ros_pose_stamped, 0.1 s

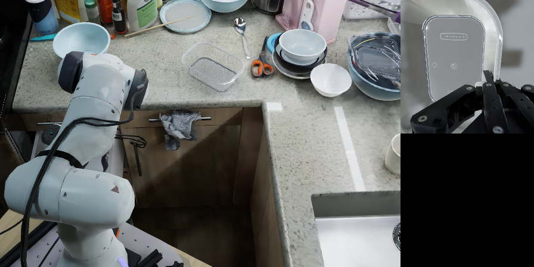R 299 346 -341, 13 1 -99, -92 -37 -13, 4. Camera -286 -434 1137, 53 27 -81, 45 -89 0
pose: {position: {x: 0.2995, y: 0.3464, z: -0.3405}, orientation: {x: -0.828, y: 0.557, z: -0.051, w: 0.043}}
gripper: {position: 0.0038}

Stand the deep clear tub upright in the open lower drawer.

pose: {position: {x: 0.2858, y: 0.3503, z: -0.3414}, orientation: {x: -0.835, y: 0.547, z: -0.034, w: 0.045}}
gripper: {position: 0.0000}
